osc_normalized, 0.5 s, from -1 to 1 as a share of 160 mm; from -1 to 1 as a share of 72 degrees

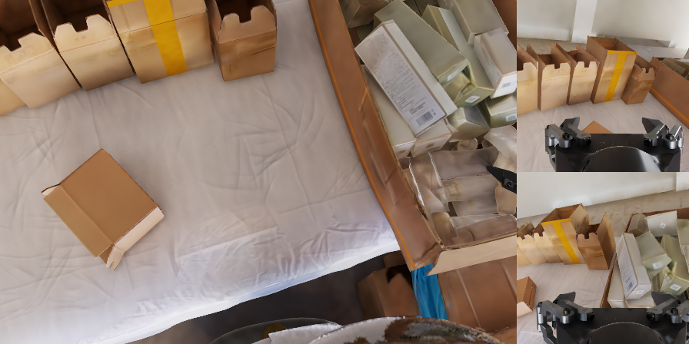R 307 -355 391, 73 43 -54, 34 -90 -26, 103. L 308 420 362, 78 -44 -45, -38 -90 23, 89. Camera 103 46 1071, 33 -6 -94, -17 -99 0

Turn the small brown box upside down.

[0.047, 0.671, -0.151, 0.201, 0.069, -0.016, -1.00, -0.007, -0.083, -0.270, -0.234, 0.007, 0.023, -0.33]
